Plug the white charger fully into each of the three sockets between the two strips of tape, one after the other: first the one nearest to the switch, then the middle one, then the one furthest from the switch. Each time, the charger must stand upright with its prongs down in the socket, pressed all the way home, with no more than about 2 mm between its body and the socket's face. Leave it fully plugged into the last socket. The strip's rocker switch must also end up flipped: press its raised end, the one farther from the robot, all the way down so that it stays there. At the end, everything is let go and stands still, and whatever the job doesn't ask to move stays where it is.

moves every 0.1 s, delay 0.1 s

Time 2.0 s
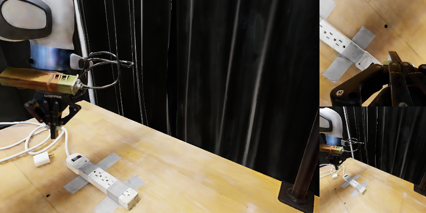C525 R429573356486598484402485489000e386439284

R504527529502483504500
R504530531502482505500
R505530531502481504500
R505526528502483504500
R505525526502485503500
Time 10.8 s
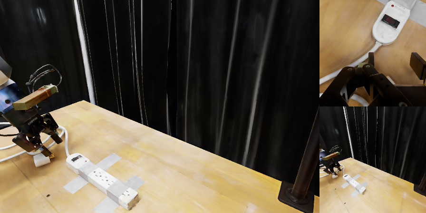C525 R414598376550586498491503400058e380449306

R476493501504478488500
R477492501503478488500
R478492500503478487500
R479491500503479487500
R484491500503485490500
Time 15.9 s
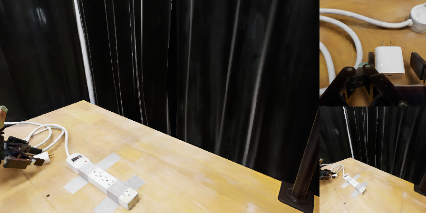C525 R400608378565563543556499417058e368456316

R502510506
R502510504500500500460
R501508503500500500460
R499505502500500500460
R498502501500500500460
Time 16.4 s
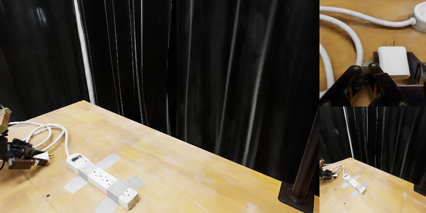C525 R401610380565563543556499417044e368457318

R498502500500500500460
R498502499500500500460
R498502499500500500460
R499502499
R499502499
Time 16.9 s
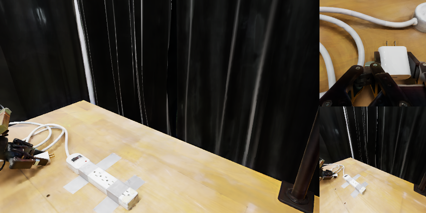C525 R401610380565562544556500417042e369458318

R499502499
R499502499
R499502499
R499502499
R499502499
R499502499
R499502499
R499502499
R499502499
R499502499
R499499499
R499495499
R499485499
R499475499
R500463498
R504451496499502501490
R513446491498506501490
R521447487497511502490
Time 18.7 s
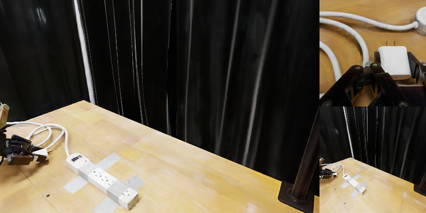C525 R400606381565563543555501417042e369455315

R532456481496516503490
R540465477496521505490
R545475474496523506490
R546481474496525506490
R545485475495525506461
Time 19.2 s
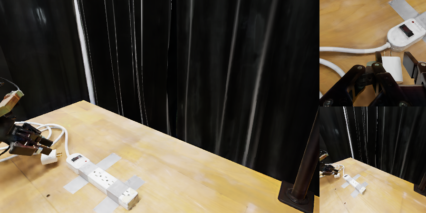C525 R412597376570566525534500406034e374449307

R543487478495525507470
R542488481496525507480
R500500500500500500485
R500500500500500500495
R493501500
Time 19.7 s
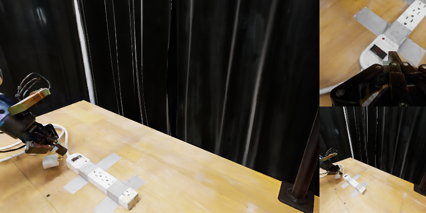C525 R424596370571570506511497401000e378449307

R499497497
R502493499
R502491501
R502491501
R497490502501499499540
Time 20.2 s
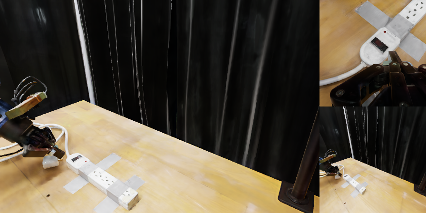C525 R423598369571570506512497401000e377450308

R491490503502496498540
R480489506502492497540
R474489508503488495540
R472488507503487494540
R479488503503490495532
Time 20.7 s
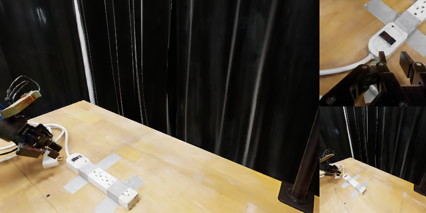C525 R418598372571570511517498402029e376450308

R483488501503492495524
R488487501503492496515
R490487500502493496506
R491487500502493496500
R491487500502494496500
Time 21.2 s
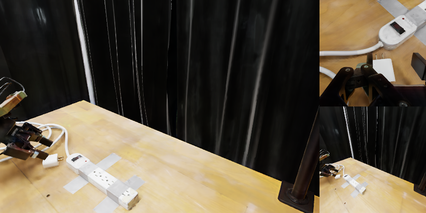C525 R410598374572566520528499404062e372450308

R493488499502495497500
R493488499502495497500
R493488499502495497500
R494488499502495497500
R496488498502496497500
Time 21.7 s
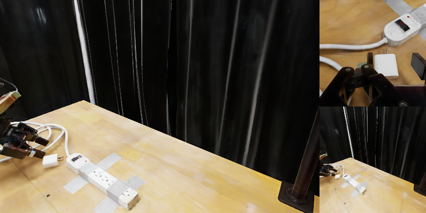C525 R407597375572565524532499405061e371449308

R499488497502497497500
R500488497502498498500
R501488497502499498500
R501488497502499498500
R500490497
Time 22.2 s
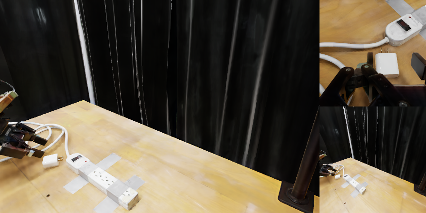C525 R406597376572564526534499406061e371449308

R500493498
R500496498
hold
hold
R500502501
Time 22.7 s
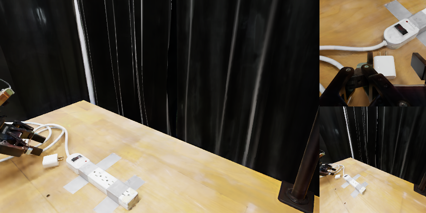C525 R406594375573563528535500406061e371448305

R500502501
R500502501
R500502501
R500502501
R500502501
R500502501
R500502501
R501507503
R502512504
R504521506499499500500
R505527507
R505524507
R507524506
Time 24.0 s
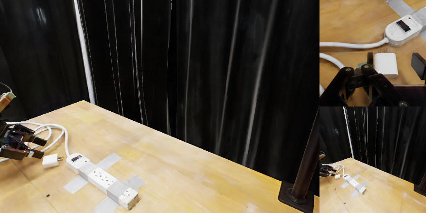C525 R406598375573563528536500407061e370450309

R508522506
R509518506
R509517505
R508515505
R507513504
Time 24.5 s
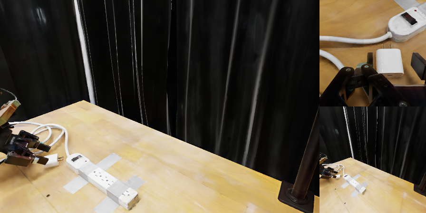C525 R408604376573563528536500407061e370454314

R506512503
R506512503
R506510503
R506509503
R506507502
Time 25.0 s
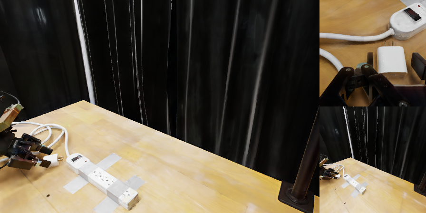C525 R408607377573563528536500407061e370457317

R506506502
R505505502
R505504502
R505504502
R505503501
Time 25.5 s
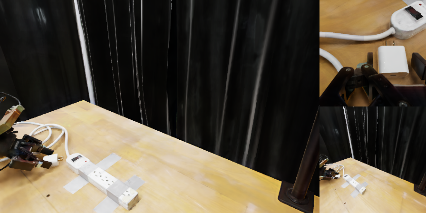C525 R409608377573562528536500407061e371458318

R504503501500500500460
R503503501500500501460
R501503500500500501460
R499503500500500501460
R498503500500500501460
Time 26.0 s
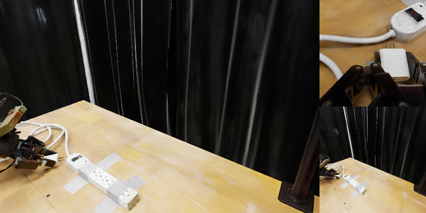C525 R410609377573562528536500407042e371458319

R498503500499500501460
R498503500499500501460
R498503500
R498503499
R498503499
R498503499
R498503499
R498503499
R498503499
R498503499
R498503499
R498503499
R498503499
R498503499
R498499499
R498496499
R498486499
R498476499
R500464498
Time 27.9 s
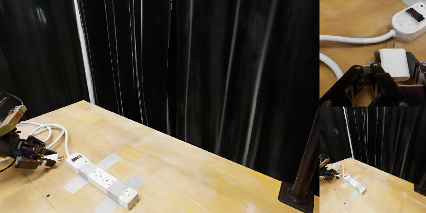C525 R410609378573563528536500407042e371458318

R504452496500502500490
R511450491501507500490
R517451485501511501490
R525461479502517502490
R531470476502521503490
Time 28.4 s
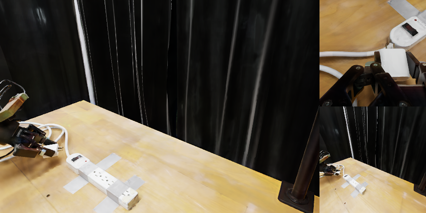C525 R412599379573564524530502405042e373452312

R534479474502524504490
R535484474502525504490
R535487476502526504490
R535488479502526504490
R535489480502526504490
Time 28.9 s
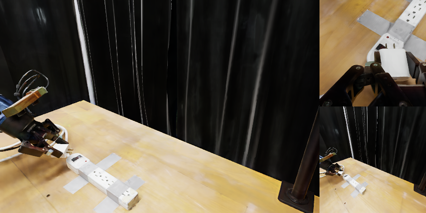C525 R425595371573568503499506400042e377450308

R535490480502526504490
R534492480502526504490
R534494480502526504490
R533495480501526504490
R532496480501526505490
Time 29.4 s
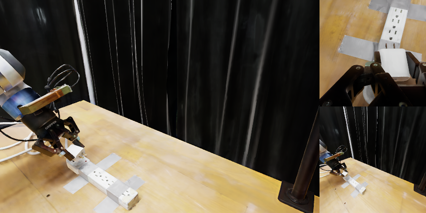C525 R438594365566573483465510407042e383450308

R523496484499519503490
R520495485499517502490
R516495485498515502490
R514495485498515502490
R512494486497512502490
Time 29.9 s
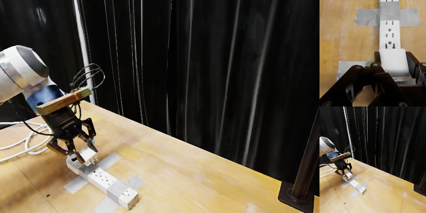C525 R448594361556578471443511418042e387451309

R510494487497511501490
R508494488497509501490
R506493488497508501490
R503493489503517496490
R500493490510526490490
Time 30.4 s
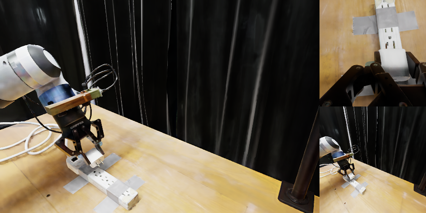C525 R452595360551579467434511425042e390452309

R498493491520540483490
R495494491526550478490
R494494492530556475490
R493494493533558474490
R494495494534559473490
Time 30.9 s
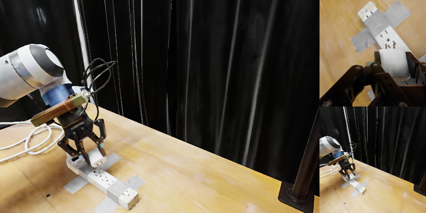C525 R454594359550579465413544477042e389453310

R494495494535559473490
R493496493535560473490
R493496492535560473490
R492496491535560474490
R492496491535560474490
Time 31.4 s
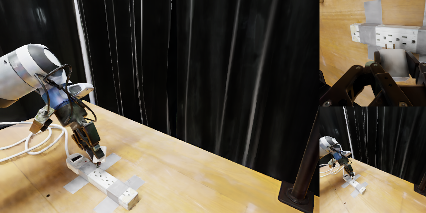C525 R454594359550579465448560560042e386453311

R492497490535559474490
R492497490535559474490
R491497489531554477490
R491498489527548480490
R491500489520538484490
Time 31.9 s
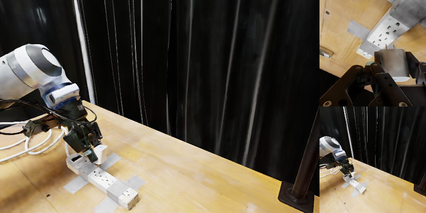C525 R454593359550579465522527594042e383454313

R491503489515530488490
R492504490511522491490
R492505490509518493490
R493503490506513495490
R492501490503510497490
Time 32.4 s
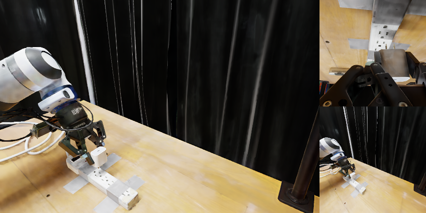C525 R454595359551579465554503584042e381455314

R492499490501507499490
R491498490500505500490
R492497491499503500490
R492497491499503500490
R492497491
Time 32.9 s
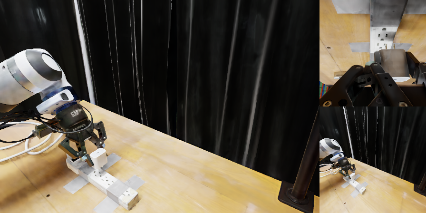C525 R454596359550579465558499581042e380455315

R493497492
R496496493
R498495496
R499495498
R500496499
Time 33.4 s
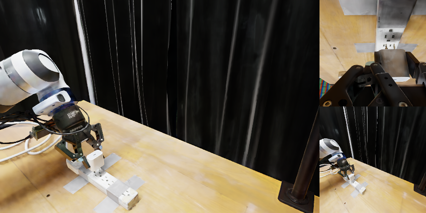C525 R452596357550578463560500580042e379455315

R500498499
R500499500
hold
hold
hold
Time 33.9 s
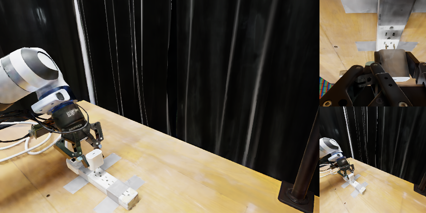C525 R451595356549578463560500580042e379454314

R501501500
R500502501
R500503501
R500504501
R500506501
R500508502
R500509502
R500510503500499499490
R500511503
R501511503
R501511504
R501511505
R501510506
R501510506
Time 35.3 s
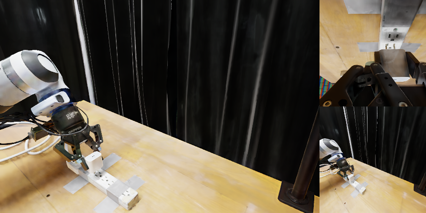C525 R451596355549578462560501580042e379455315

R501510507
R501510507
R501510507
R501510507
R502509506
R503506505
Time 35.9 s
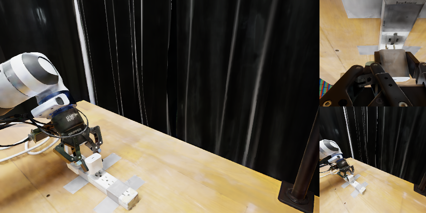C525 R451598356549578462560501580042e379456316

R504503505
R504500504
R503499503
R502500501
R502500501
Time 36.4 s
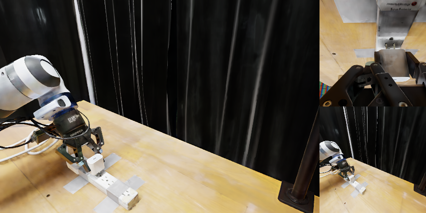C525 R451600357550578463560500580042e379457318

hold
R502500501
R502499501
R502500501
R501500501
R501500500
R501501500
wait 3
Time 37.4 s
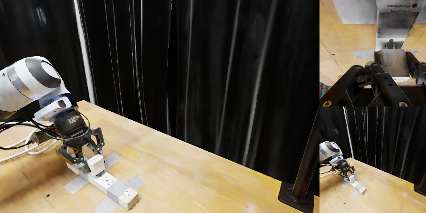C525 R452601357550578463560500580042e379458318

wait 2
R501503500
R500507500
R500510500
R500513500
R500514500
R500515500
R500516500
R500517500
R500519500
R500520500
R500521500
R500522500
R500522500
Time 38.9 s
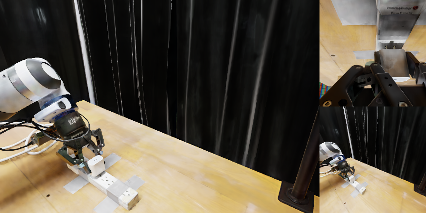C525 R452602357551578463559500580042e379459319

R500520500
R500518500
R500517500
R500517500
R500519500
R500520500
R500521500
R500516500
R500512500
R500505500
R500499500
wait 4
R501494501
R502489501
R502484501
R503479502
R503475502
R503470502
R503467502
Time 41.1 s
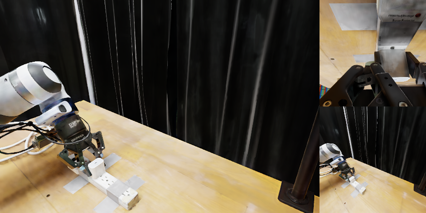C525 R452604357551577463559499581042e379460320

R503464502
R502466502
R502468502
R502472502
R502478500
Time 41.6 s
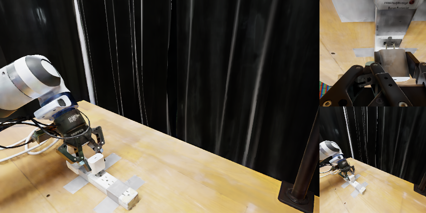C525 R452599358551578463560498580042e379457317

R500487495
R499493492497499501490
R498497491497499501490
R498499490497499501490
R497501490497499501490
R496502490497499501490
R496502490497499501490
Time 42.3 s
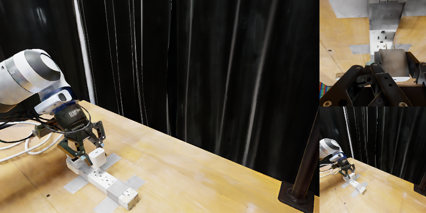C525 R453596360551579465560497580042e380456316

R497501492497499501490
R497500493
R497499493
R497499494
R497498494
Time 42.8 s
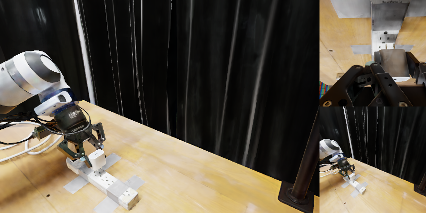C525 R452597359551578464560498580042e380456316

R497498495
R498497496
R498497498
R499496498
R499496499
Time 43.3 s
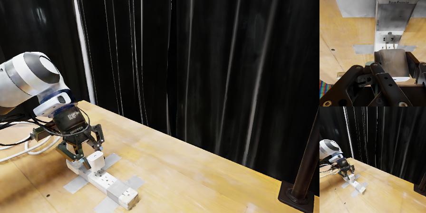C525 R452597358551578463559500581042e379456316

R499497499
R500498499
hold
hold
hold
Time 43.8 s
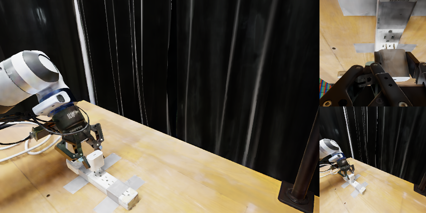C525 R452597357551578463559500581042e379455315

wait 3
R501500499
R503500498
R507500495
R510501493
R512501492
R513502492502499500490
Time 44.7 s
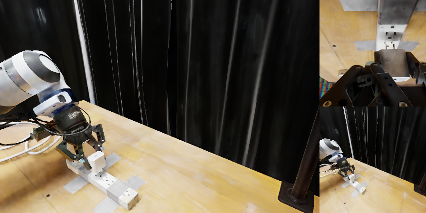C525 R453596355550577462560501580042e380455315

R512503494
R510504496
R507504498
R504504501
R503505502
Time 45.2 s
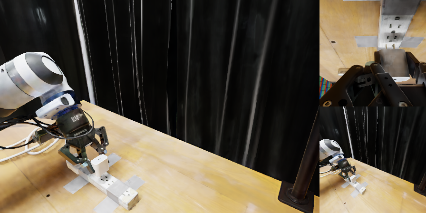C525 R456596352551577462560500580042e380455315

R503505503
R503505503
R504505503
R504506503
R504506503
R503506502
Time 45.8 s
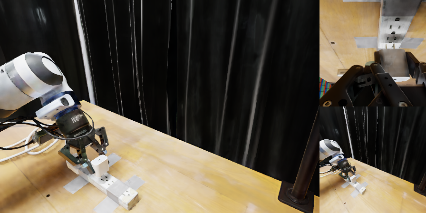C525 R456597352551578463559500581042e380455315

R502506502
R502506503
R502507503
R502507503
R502507502
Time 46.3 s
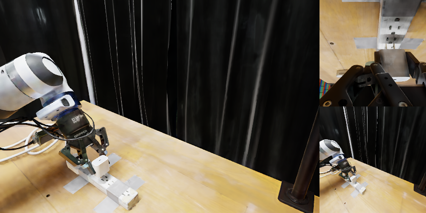C525 R457597352551578463559500581042e381455315

R502507502
R501507502
R502506502
R502504503
R502502503
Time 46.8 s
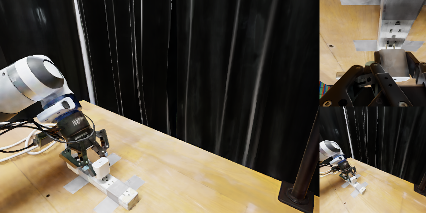C525 R457599352550578464559500581042e381456316

R502501504
R502500504
R502500503
R502500502
R502500501
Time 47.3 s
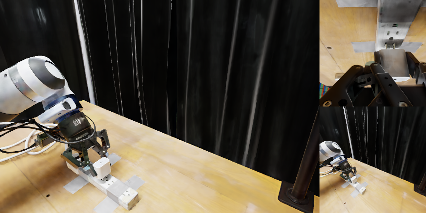C525 R457600353551578464559499581042e381457316

R502500501
R501501502
hold
R500501501
R499502499
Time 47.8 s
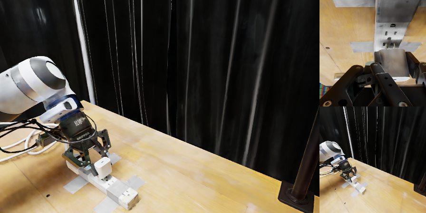C525 R458600354551578464559499581042e382457317

R499503498
R499503498
R499503498
R499503498
R499503498
R499503498
R499503498
R499503498
R499503498
R499503498
R499503498
R499503498
R499503498
R499503498
R499500498
R499497498
R499494498
R499491498
R499488498
R499486498
R499485498
R499485498
R499485498
R499486498
R499486498
R499486497
R498489497
R498493497
R498497498
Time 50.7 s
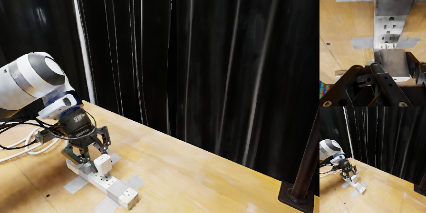C525 R458597353551578464559498580042e382455315

hold
hold
hold
R501501501
R502501501
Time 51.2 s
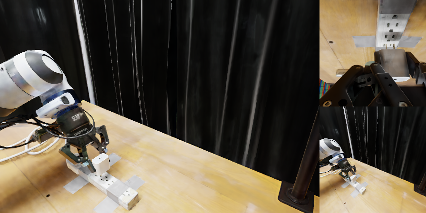C525 R457596353550578464559499581042e381454314

R502501501
R502502501
R502502501
R502502501
R502502501
R501502501e500502503
R501503500e500502503
R500503500e500502502
R500502501e500502502
R500501502
R500501502
